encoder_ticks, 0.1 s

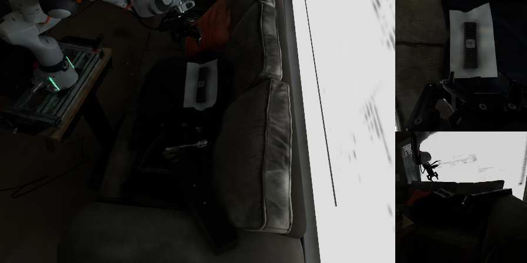R joints -29 40 62 -117 -80 129 -8, 598 254 326, 44 -15 -89, -90 1 -44, 86. Camera 905 -796 1269, -14 53 -84, 97 26 0
1720,2498,2749,718,1142,3514,1962,86

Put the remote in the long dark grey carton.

1764,2555,2701,754,1086,3511,1988,72
